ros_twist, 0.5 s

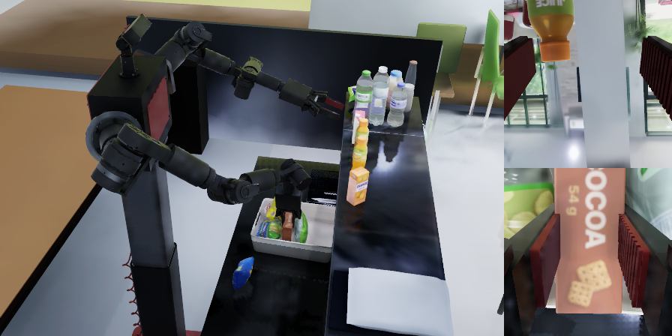R 461 89 128, 2 31 -95, 100 -7 0, 29. L 620 198 572, 94 -23 -26, 26 96 7, 63. Camera 488 -1562 1513, -8 82 -56, 99 10 0

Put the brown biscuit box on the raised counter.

right_twist: {linear: {x: -0.003, y: -0.001, z: 0.033}, angular: {x: 0.00, y: 0.00, z: 0.00}}
right_gripper: {position: 0.025}
left_twist: {linear: {x: 0.000, y: 0.000, z: 0.000}, angular: {x: 0.00, y: 0.00, z: 0.00}}
left_gripper: {position: 0.064}
